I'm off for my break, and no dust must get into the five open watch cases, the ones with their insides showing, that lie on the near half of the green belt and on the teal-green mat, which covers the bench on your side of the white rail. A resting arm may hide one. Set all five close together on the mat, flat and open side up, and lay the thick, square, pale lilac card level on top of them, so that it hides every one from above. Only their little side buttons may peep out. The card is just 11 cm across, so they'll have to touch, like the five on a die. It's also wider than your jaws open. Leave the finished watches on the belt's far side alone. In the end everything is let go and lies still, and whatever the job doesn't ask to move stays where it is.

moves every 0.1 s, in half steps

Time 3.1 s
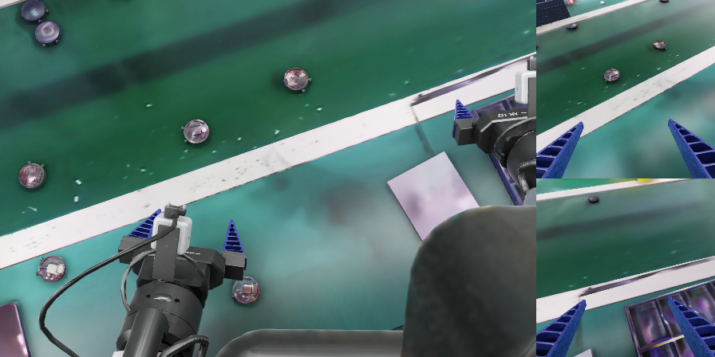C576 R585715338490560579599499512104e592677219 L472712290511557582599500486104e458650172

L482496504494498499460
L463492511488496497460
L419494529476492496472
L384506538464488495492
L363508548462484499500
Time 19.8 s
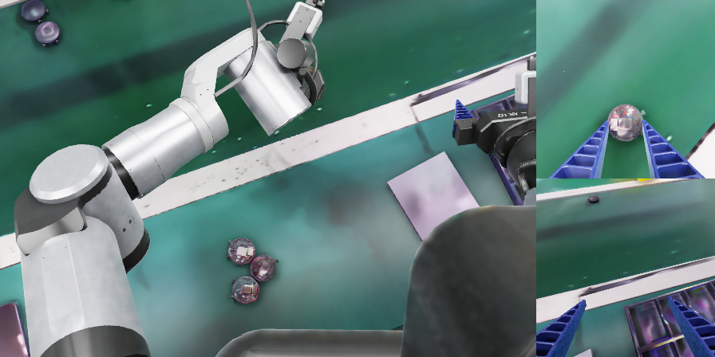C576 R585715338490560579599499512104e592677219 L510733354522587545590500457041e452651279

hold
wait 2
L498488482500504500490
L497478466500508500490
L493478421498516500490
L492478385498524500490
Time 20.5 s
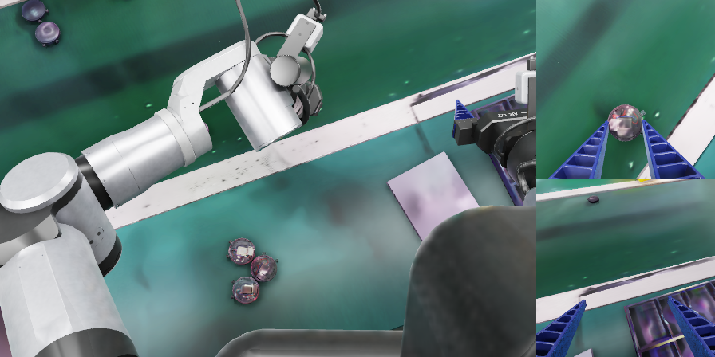C576 R585715338490560579599499512104e592677219 L509729344525587542586500449041e444650276

L490486367498528502490
L494486367498528500490
L492492365498528498490e435502436
L490496367500528498490e440504430
L492504367500526498490
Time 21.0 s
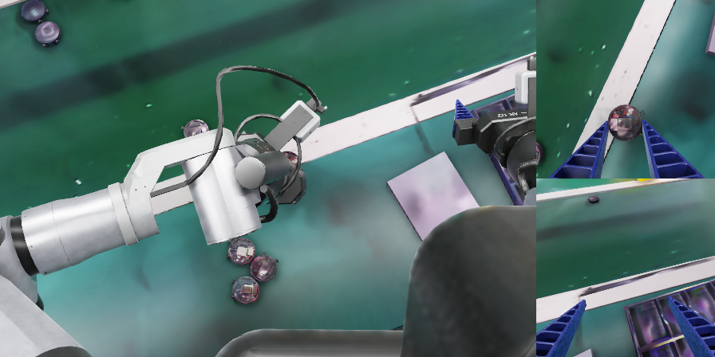C576 R585715338490560579599499512104e592677219 L506727311534587535571500430041e426649261

L492506367500526498490
L493512377498524498490
L494516391498522498490
L497520425500516498490
L498522450500508498490
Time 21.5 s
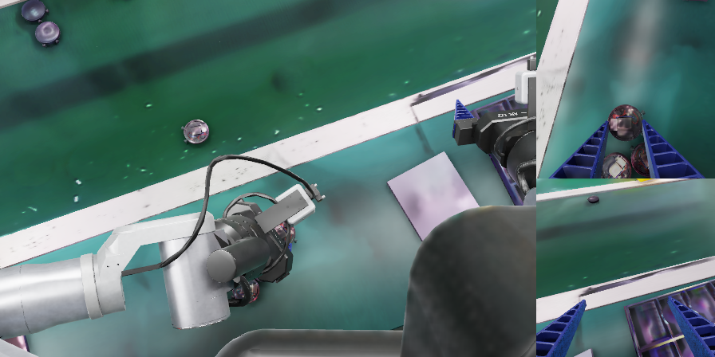C576 R585715338490560579599499512104e592677219 L504731286541587529557500418041e418648249

L498522478
L497522488
L496520498
L498516496
L497510494
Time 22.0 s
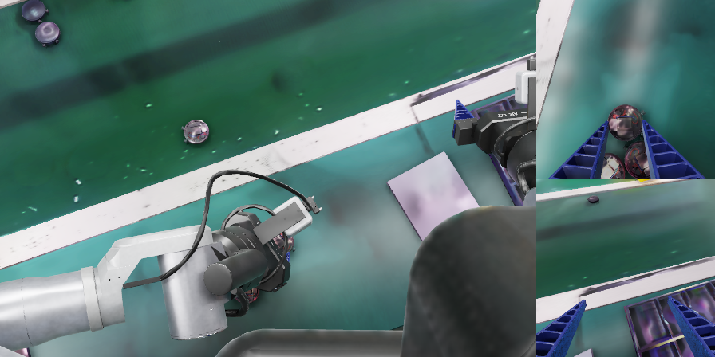C576 R585715338490560579599499512104e592677219 L504735283541586528557500418041e418649246

L497508494
L496504496
L496502498
hold
hold
hold
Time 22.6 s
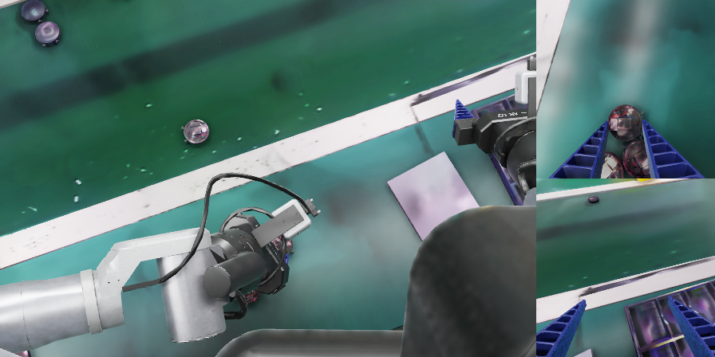C576 R585715338490560579599499512104e592677219 L503736283541587528557500418041e418649245

L500502500500500500514
L500502500500500500511
L500482500500500500507
L500464500
L490460517498500504500
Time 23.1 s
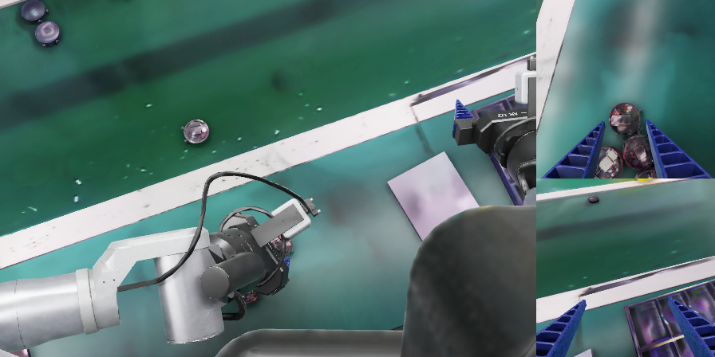C576 R585715338490560579599499512104e592677219 L503732282541587527557499418051e417647247

L481468532493498507500
L453474574489496515511
L432478604484494523511
L416482629486492527507
L421486623484492527500
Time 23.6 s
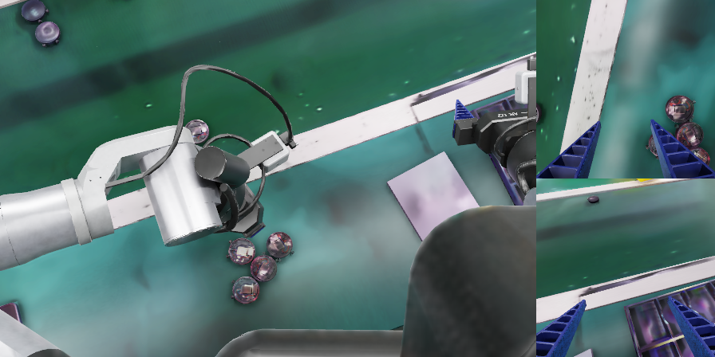C576 R585715338490560579599499512104e592677219 L488727302525596515560497420062e420637263

L419496621483492529500e546494564
L423502622484492527500e561506564
L430512604484490523500
L435516595488490521500
L454522562491492515500
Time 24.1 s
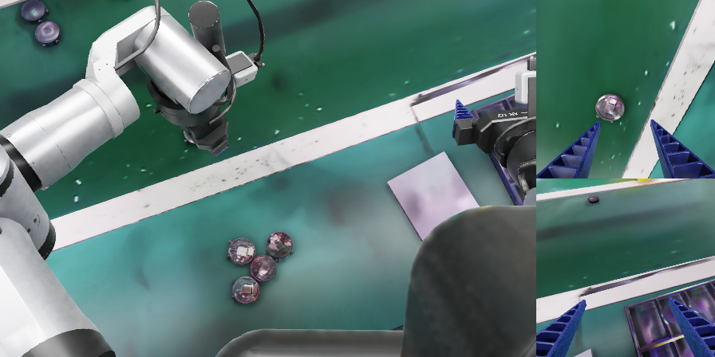C576 R585715338490560579599499512104e592677219 L471730327504600502564499423062e434638278

L470524540493494511500
L487516515495498506500
L495502506
hold
hold
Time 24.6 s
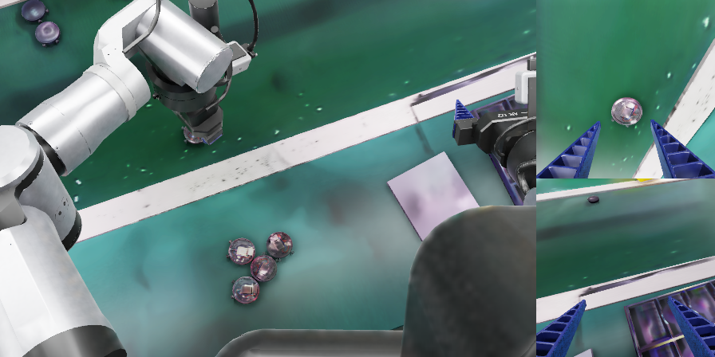C576 R585715338490560579599499512104e592677219 L468732331500600500565500424062e439638281

hold
Le499472512
Le502446524
L494498503e507436531
L496500502
L497494510
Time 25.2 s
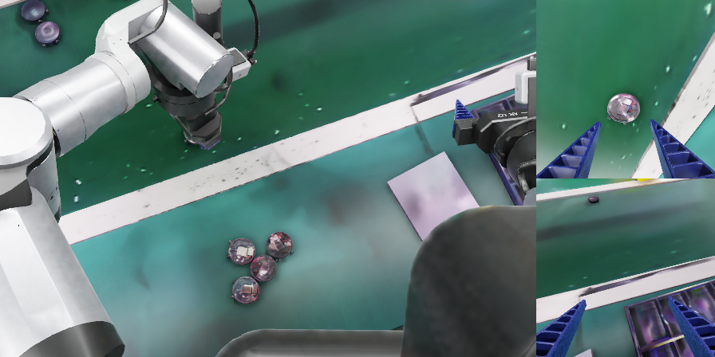C576 R585715338490560579599499512104e592677219 L467733329499600498564500423062e440631285

L507488517504496496500
L505492510504496496500
L503496508
L498500502
hold
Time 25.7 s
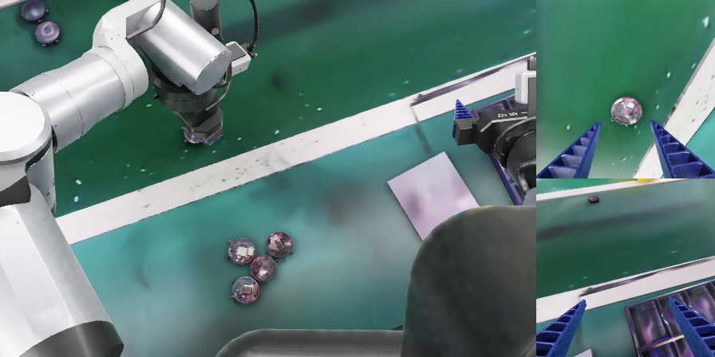C576 R585715338490560579599499512104e592677219 L468732331500600500565500424062e440629285

hold
hold
hold
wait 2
L500510496498500500492
L501520494498500500492
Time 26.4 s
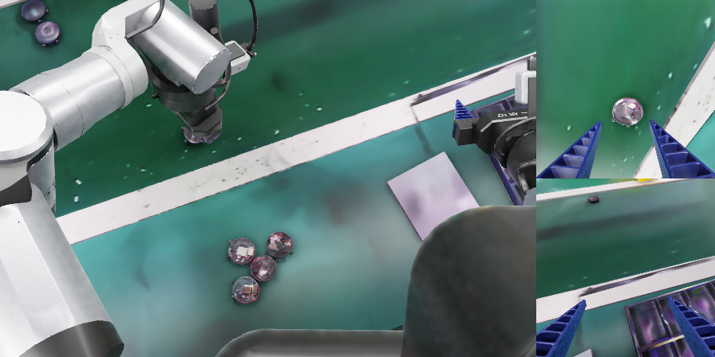C576 R585715338490560579599499512104e592677219 L468733331500600500566500425057e440629285

L503526494500500500494
L500526496
L498520498
L498514498
L498508498498500502478
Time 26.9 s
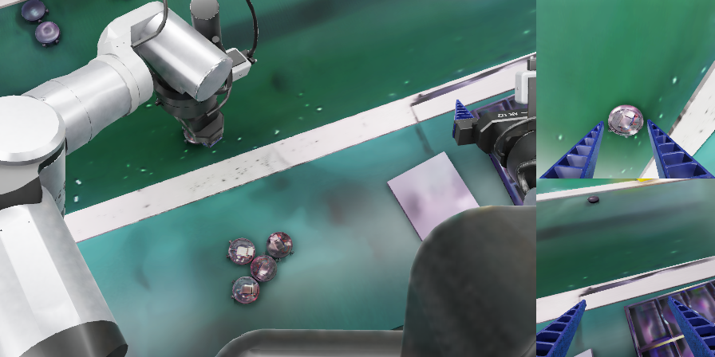C576 R585715338490560579599499512104e592677219 L468738331500600500566500425049e441631285

L500504498498500502478
L498484498500500500487
L498464498500502500491
L500472500500502500491
L506490501500500500491
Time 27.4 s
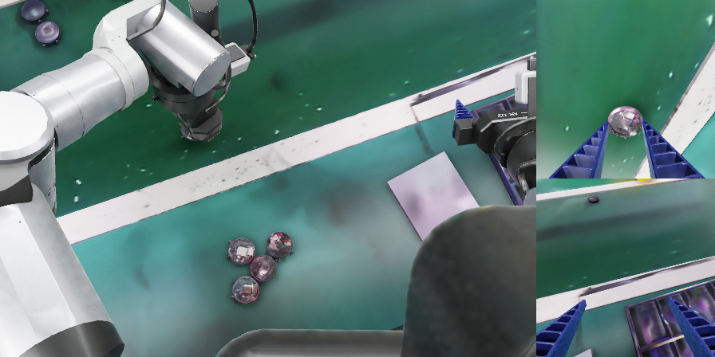C576 R585715338490560579599499512104e592677219 L468733331500600500566500425041e440629285

hold
hold
hold
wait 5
R500500500496500500460 L509490485500492500490
R500500500492498501460 L519480468500482500490
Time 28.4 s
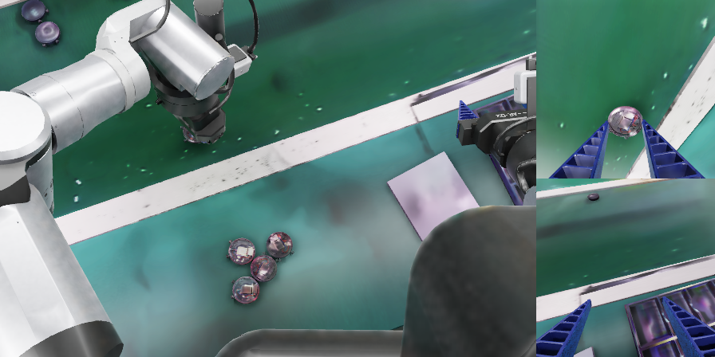C576 R585715337490562578599500513081e593677220 L469732328500600500570500429041e439628285

R502498502484498503460e551492539 L540476433500464500490
R502500500486500503460e557490533 L533486445500470500490
R498500502484496501460 L547488424498466498490
R494506495470494503466 L553486406500446500490
R502498502480496502482 L543492424498468498490
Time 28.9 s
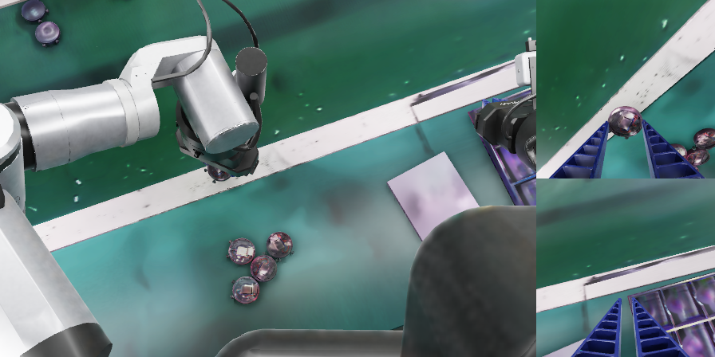C576 R584716337486574566599505515012e602675232 L481728310500600500591500459041e434626283

R504496504478498502494e535482561 L543494422498466498490
R501506494461496505500e536472590 L553494402500442500490
R502498502455494504500 L573496376498440498490
R502500502457494506500 L573502376498440498490
R504498502459496506500 L575508376498440498490
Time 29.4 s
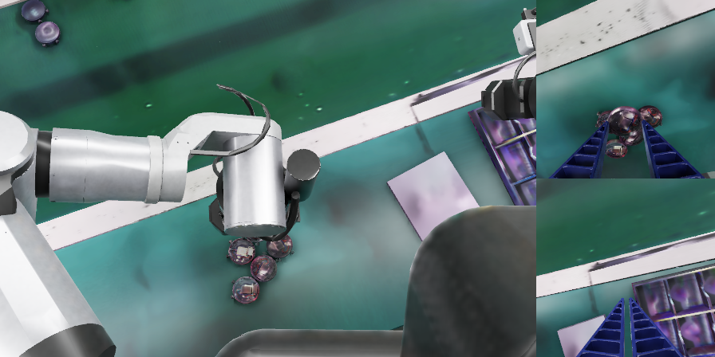C576 R584716336480591537598516516008e608668253 L496728285500600501599500513041e436632281

R504500500463496505500 L566512387498446498490
R504498500470496503500e512452569 L557516399498452498490
R502500498478498502500e518460548 L536520429496468500490
R504502496484498499500 L522522454496482500490
R500502496492498499500 L505524484500490502490
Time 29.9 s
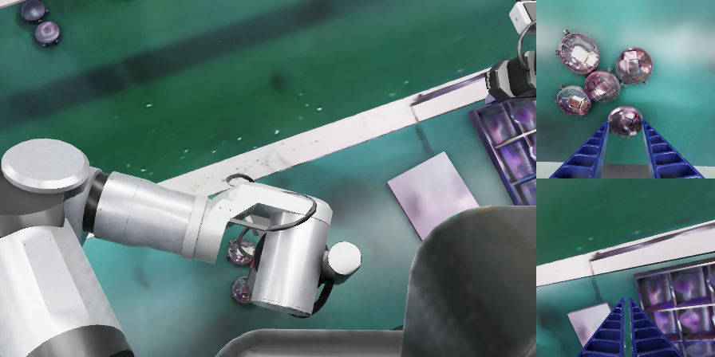C576 R584716336477596517597521514008e609659266 L507732267500600500590500543041e443646279

L499526492
Re520488502 L496520502
Re524484502 L496516502
R504500498 L494512503
L492510503
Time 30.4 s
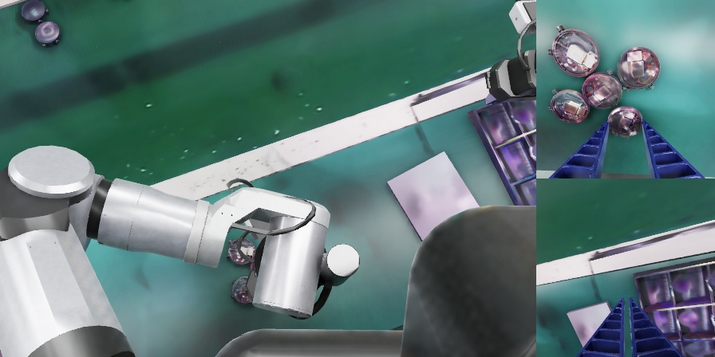C576 R584716336477596517597521515008e612657267 L506736267500600500590500544041e443647278

L494506501
Re516490499 L496502500
Re514490499 L498502500
hold
hold
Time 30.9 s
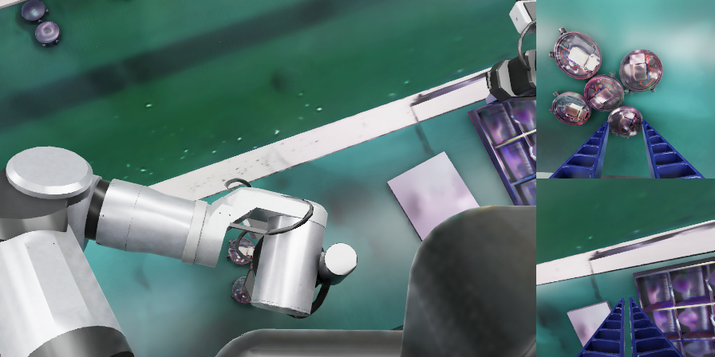C576 R585716336477596516597521515008e613656267 L505736267500600500590500544041e443647277

hold
hold
hold
hold
hold
Re524482502
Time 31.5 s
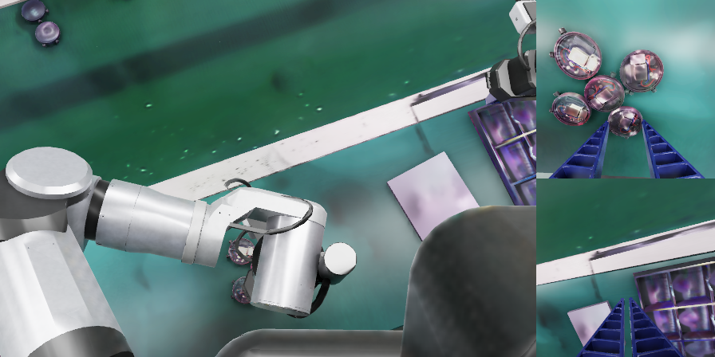C576 R584716336476596517597521515008e614655267 L505736267500600500590500544041e442647277

Re546460506
R506502499e549450508
R502502496e547444510
R504502498e549434514
R506502497e549422516
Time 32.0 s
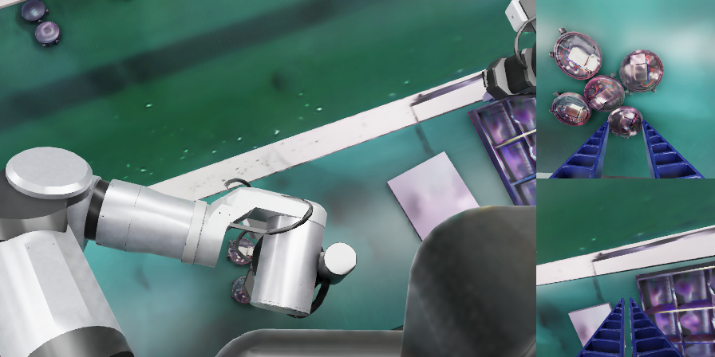C576 R583716337476596517596521517008e623645269 L505736267500600500590500544041e442647277

R509504493e539430514
R513506491496506500500
R509504493498506502500
R509502495498506502500
R506502497
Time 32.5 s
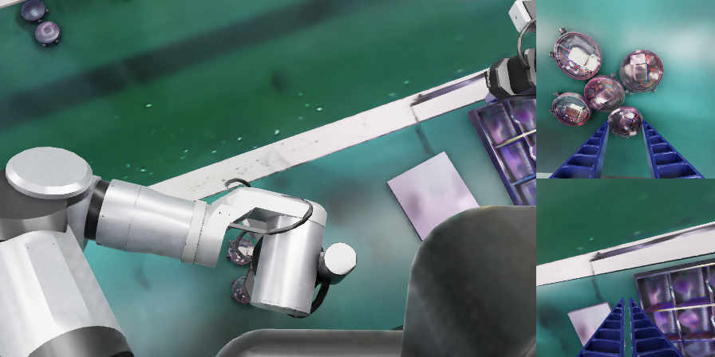C576 R584716337477596517597521515008e627639271 L505736267500600500590500544041e442647277

R502504496
R504504496
hold
hold
hold
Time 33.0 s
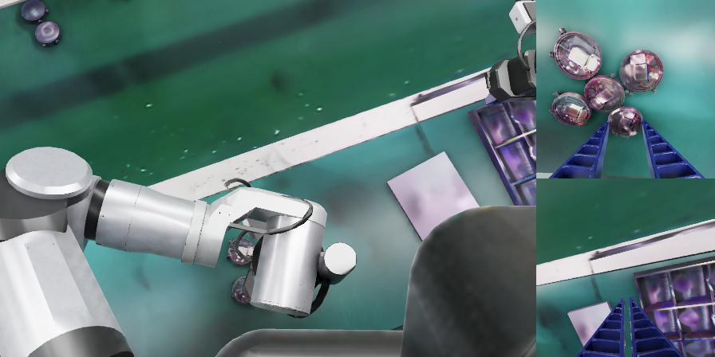C576 R584716336477596516597521514008e627638271 L505736267500600500590500544041e442647277

hold
hold
R499498490494512503500 L500500500500500500514
R496498480488526505500 L500500500500500500511
R494512455469556509500 L500482500500500500507
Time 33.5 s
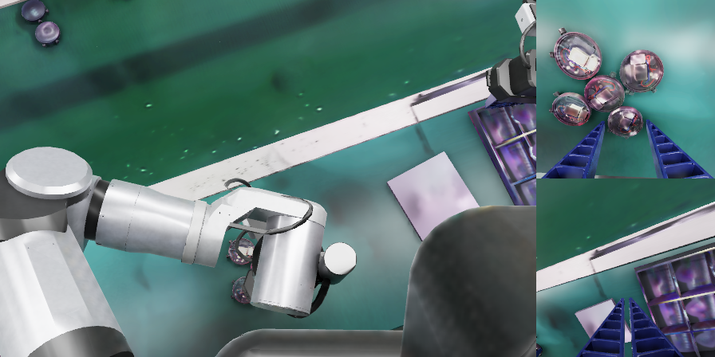C576 R584716333476596513597524496008e627638270 L505736267500600500590501544051e442647277

R490528433455580512500 L500464500
R491540425449588507500 L517460512502486496500
R489544425449588505500 L530466519503472492500
R490544431454578502500 L565472538503438486527
R494546437458568498500 L594476553504410480527
